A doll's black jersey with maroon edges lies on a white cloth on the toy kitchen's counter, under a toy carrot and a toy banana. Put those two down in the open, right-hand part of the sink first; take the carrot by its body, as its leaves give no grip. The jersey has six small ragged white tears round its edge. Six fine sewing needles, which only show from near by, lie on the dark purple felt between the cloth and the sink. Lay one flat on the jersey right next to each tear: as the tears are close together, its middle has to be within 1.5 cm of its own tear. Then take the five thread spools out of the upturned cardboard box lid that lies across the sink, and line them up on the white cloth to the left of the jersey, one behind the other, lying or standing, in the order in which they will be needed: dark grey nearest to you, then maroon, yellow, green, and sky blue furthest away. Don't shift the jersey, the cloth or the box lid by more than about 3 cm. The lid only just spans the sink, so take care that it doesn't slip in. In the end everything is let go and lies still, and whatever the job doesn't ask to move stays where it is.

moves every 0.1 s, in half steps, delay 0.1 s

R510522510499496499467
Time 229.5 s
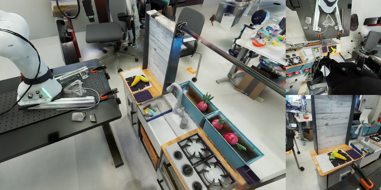C548 R444567423495596526466474590085e331504378

R520544520499494499467
R539586543496486496471
R555618558493480493481
R566644569492472491491
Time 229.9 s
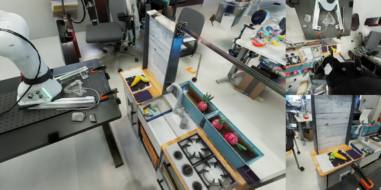C548 R447574426496597525463475590057e335502378

R572654575490468493500
R575658575489466491500
R578656575487466493500
R579656577487464493500
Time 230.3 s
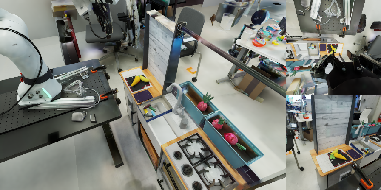C548 R456596437497598520450482584052e351496384

R580656578489462494500
R583656581489462494500
R587654582490462496500
R590656585490462496500
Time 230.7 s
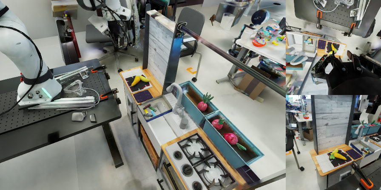C548 R465619447498599512434489575052e373494397

R593658585490462496500
R592664584490464496500
R590666582490464496500
R583672578492466497500
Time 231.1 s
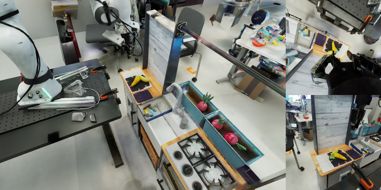C548 R475642457499600506422495562052e396500415

R579676574492468497500
R568666560494474497500
R558656547494478497500
R544622533497484497500
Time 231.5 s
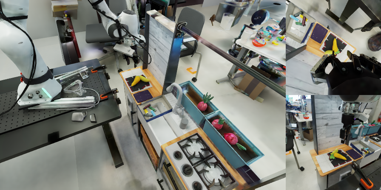C548 R482666465499600501414498550052e413515430

R534590523500490497500
R528548517500492497500
R524518513501494496500
R520500511
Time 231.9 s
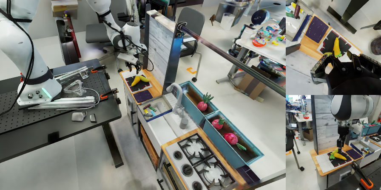C548 R485681467498600499412499547052e421526436

R517492509
R514494509
R513494507
R510496504
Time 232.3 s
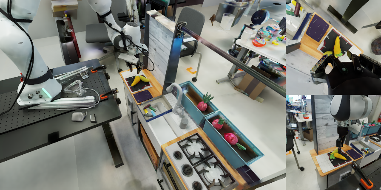C548 R486681468499600499411500546052e422527436

R506498503
hold
hold
hold
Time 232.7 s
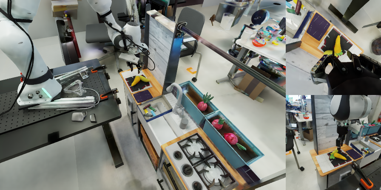C548 R487681469500600500411501545052e422527436

hold
R503528500501502501506
R506556500501502501506
R508590500500504500500
R511616500
R510618504
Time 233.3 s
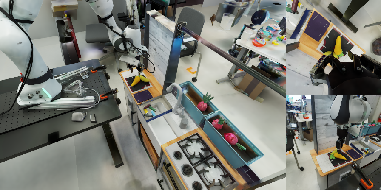C548 R487687468500600500411500545058e425532437

R510610507
R511582509
R511558509
R511532506501504501460
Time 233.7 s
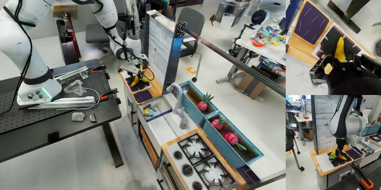C548 R487702468500600499411500545058e430543440

R508514506501504501460
R507506504501504501460
R503502503500504500460
R500502503500504500465
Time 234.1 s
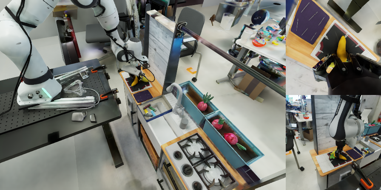C548 R489704469500600500411500546032e431546440

R499502501500502500470
R499502501500502500470
R499502501500502500470
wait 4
R494494500
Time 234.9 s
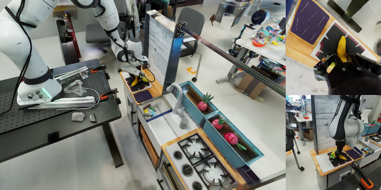C548 R489705469500600500411500546030e431546440

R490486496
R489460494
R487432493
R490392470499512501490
